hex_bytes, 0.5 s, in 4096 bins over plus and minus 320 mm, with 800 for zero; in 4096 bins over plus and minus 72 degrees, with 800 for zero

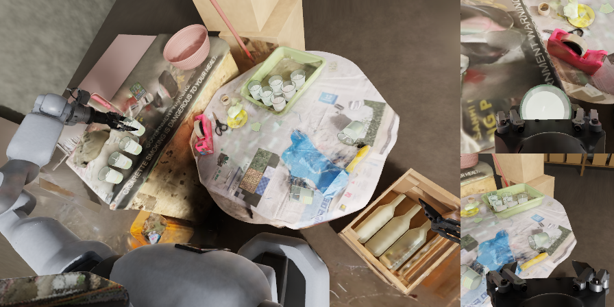R 265 561 103, -15 58 80, 98 0 18, 90. L -722 585 526, 29 93 23, 62 0 -79, 69. Camera 868, -33 84 42, 93 37 0

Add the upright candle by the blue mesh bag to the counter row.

80080080080080080000078F80B8DB7F4801829000
